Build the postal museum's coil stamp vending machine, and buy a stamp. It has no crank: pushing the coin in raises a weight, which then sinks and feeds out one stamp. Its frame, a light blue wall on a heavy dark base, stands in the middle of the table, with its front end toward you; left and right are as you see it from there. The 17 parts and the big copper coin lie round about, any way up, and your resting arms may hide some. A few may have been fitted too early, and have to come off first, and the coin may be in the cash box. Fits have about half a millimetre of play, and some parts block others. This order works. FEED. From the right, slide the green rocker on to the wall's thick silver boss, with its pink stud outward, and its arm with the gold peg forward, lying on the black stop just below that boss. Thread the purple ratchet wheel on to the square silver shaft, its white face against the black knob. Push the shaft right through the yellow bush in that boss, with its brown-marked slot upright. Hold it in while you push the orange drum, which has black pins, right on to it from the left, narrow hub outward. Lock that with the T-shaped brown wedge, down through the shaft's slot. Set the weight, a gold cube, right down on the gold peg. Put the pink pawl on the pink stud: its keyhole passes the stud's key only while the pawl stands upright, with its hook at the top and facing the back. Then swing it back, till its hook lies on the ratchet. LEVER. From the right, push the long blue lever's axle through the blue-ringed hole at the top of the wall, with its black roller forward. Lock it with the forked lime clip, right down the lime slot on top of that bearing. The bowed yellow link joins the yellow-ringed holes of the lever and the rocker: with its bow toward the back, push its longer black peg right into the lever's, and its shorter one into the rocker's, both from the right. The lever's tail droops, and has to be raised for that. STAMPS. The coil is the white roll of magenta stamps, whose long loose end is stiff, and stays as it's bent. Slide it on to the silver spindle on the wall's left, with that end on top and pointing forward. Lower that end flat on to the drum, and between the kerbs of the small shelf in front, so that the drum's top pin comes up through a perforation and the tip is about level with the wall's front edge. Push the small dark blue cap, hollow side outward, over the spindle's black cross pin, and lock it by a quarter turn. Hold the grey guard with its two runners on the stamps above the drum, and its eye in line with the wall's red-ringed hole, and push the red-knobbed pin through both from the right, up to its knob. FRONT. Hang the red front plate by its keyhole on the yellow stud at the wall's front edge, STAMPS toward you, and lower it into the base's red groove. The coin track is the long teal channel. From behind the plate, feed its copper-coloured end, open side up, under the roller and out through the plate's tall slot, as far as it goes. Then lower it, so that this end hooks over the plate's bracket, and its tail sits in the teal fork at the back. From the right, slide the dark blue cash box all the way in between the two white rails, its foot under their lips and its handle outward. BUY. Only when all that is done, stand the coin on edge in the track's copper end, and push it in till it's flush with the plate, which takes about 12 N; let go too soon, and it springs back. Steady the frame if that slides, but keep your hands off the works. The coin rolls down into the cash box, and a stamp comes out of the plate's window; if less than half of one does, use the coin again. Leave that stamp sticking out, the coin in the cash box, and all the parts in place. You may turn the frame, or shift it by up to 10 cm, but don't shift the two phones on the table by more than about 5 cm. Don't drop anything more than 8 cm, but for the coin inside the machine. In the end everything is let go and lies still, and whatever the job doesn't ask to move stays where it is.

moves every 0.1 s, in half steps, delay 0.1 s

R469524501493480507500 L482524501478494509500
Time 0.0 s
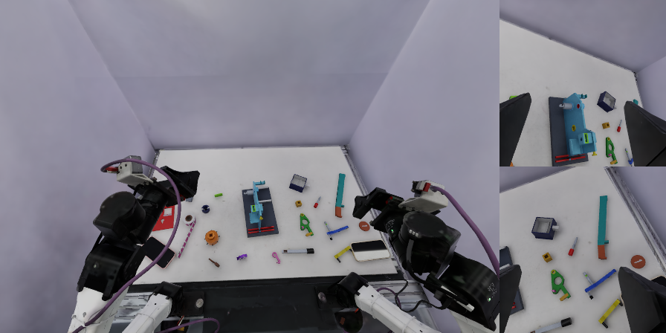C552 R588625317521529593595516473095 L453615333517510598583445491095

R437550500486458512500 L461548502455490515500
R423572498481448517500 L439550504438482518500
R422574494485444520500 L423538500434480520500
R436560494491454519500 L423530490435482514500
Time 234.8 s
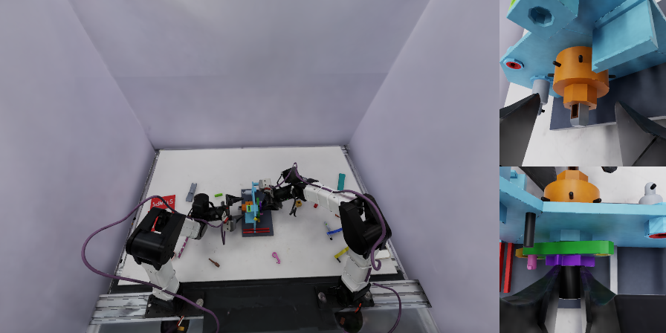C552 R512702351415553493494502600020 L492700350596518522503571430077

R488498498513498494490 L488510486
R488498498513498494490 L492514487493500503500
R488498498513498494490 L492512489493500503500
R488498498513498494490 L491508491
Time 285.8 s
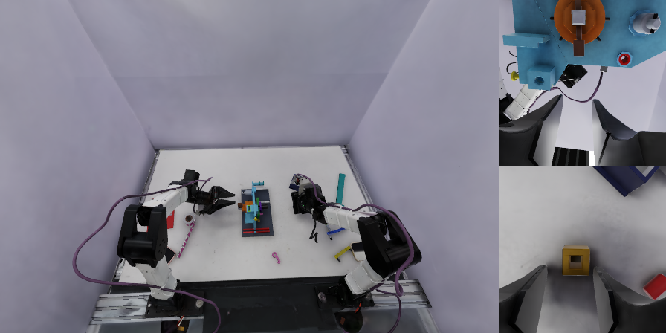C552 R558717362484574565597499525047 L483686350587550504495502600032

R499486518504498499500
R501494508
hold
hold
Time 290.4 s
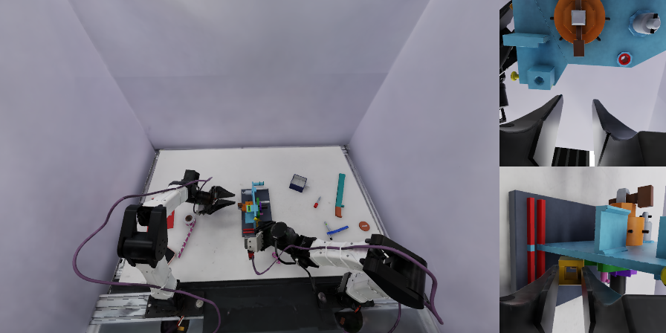C552 R507703330430552549495428569023 L483686350587550504495502600032

R500496502
R498496502
R498496500
hold
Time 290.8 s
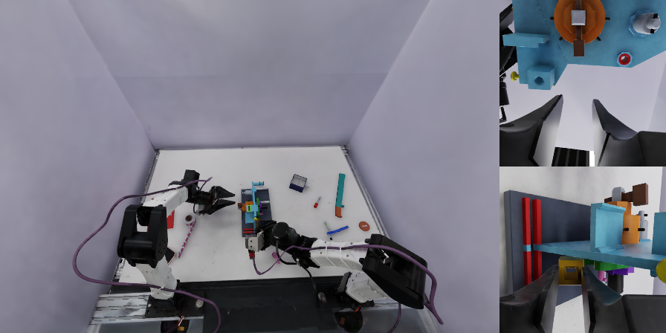C552 R507703330429550550497427568023 L483686350587550504495502600032

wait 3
R502504502498500498490
R501506504497500495490
R503510507495500495490
R501512506493500495490
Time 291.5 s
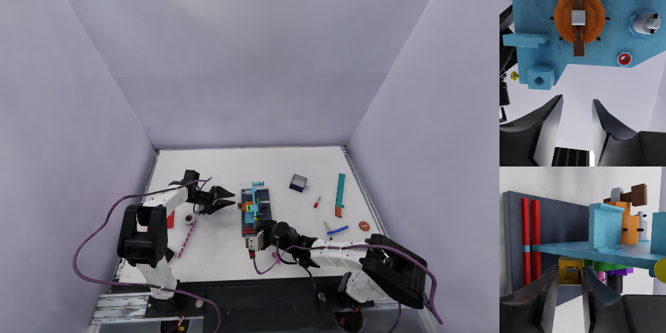C552 R508703330429550550497427568023 L483686350587550504495502600032

R499510506495500495490
R495508503495500495490
R493502503
R493500503
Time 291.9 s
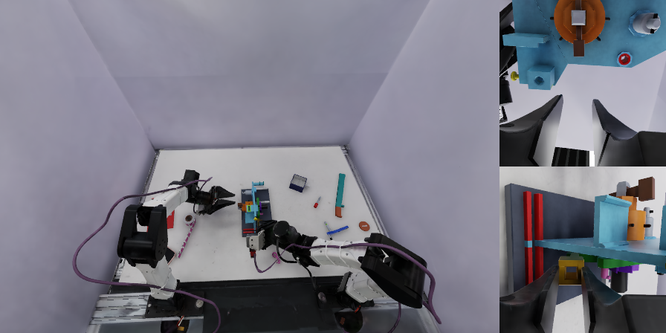C552 R509704331430552549496428569023 L483686350587550504495502600032

R491498505
R491496505
R491496505
R496498501
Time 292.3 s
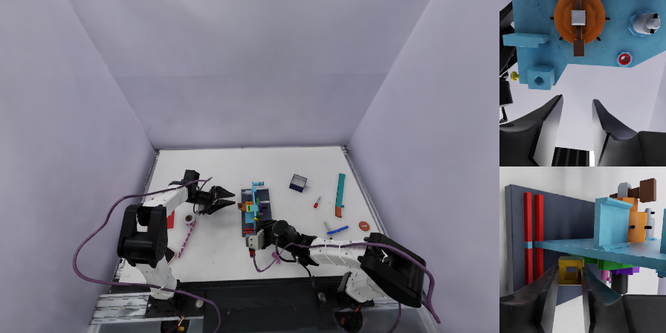C552 R508704331430552549495429570023 L483686350587550504495502600032

hold
R500504498
hold
hold
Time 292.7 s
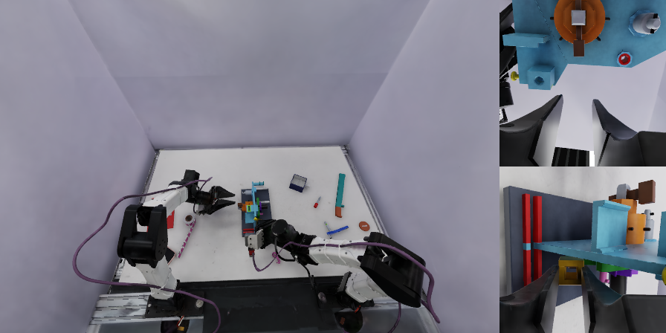C552 R508704331431553549495429570023 L483686350587550504495502600032

hold
hold
hold
hold
R498498502
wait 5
R499498504502500502490
R499500504
R499500506
R499502508
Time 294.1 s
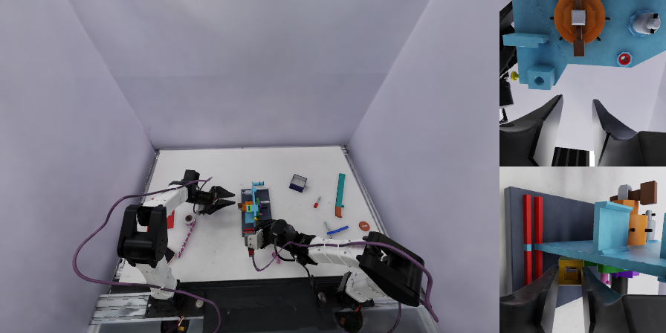C552 R508704331430553548495429570023 L483686350587550504495502600032

R501502508
R503504509
R503502507
R501502504
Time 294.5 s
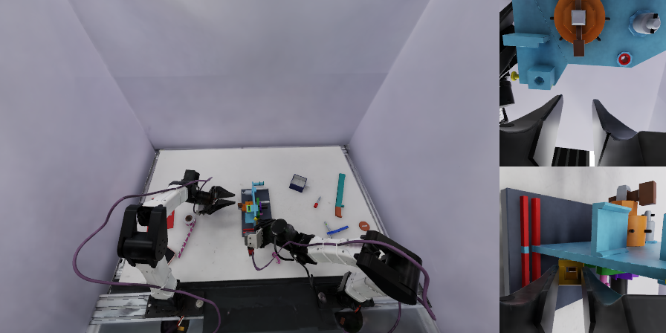C552 R507705332430552549496429570023 L483686350587550504495502600032

hold
hold
hold
hold
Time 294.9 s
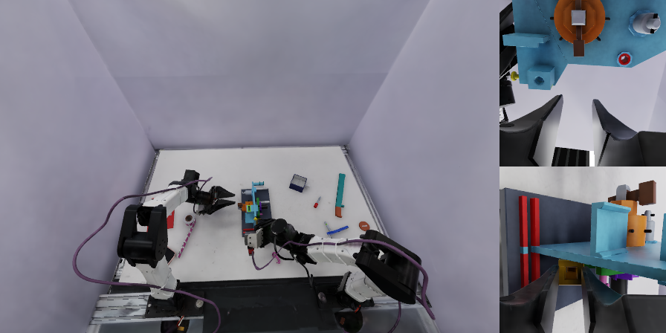C552 R507705333430552549496429570023 L483686350587550504495502600032

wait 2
R504504503
R501506504
R501508508
R501508508
R500508510
R499508508
